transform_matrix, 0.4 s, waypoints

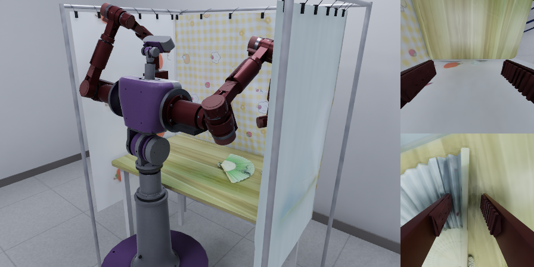R 442 -444 29, -6 -23 -97, -97 24 0, 39. L 378 372 322, 0 -1 -100, -100 -2 0, 92. Camera -810 -966 741, 72 60 -34, 64 -77 0
right matrix: -0.234 -0.970 -0.062 0.442 -0.942 0.242 -0.232 -0.444 0.240 0.004 -0.971 0.029; gripper: 0.039
left matrix: 0.022 -1.000 -0.002 0.378 -1.000 -0.022 -0.011 0.372 0.011 0.002 -1.000 0.322; gripper: 0.092

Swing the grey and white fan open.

right matrix: -0.234 -0.970 -0.061 0.442 -0.942 0.242 -0.231 -0.444 0.239 0.004 -0.971 0.029; gripper: 0.023
left matrix: 0.021 -1.000 -0.001 0.378 -1.000 -0.021 -0.010 0.372 0.010 0.001 -1.000 0.322
